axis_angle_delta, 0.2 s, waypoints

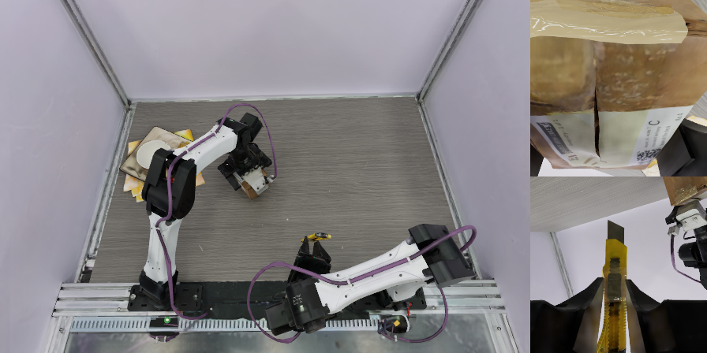R 89 -88 188, 77 0 -63, 20 95 25, 24. L 398 101 53, 3 -11 -99, -62 78 -11, 87. Camera -171 -2 956, 51 3 -86, 0 -100 -3

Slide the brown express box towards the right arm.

right position: 0.0 -0.7 -0.5; rotation: -0.99 0.15 -0.01 3.5; gripper: 0.0
left position: 0.0 0.0 0.0; rotation: 0.03 -0.12 -0.99 0.1
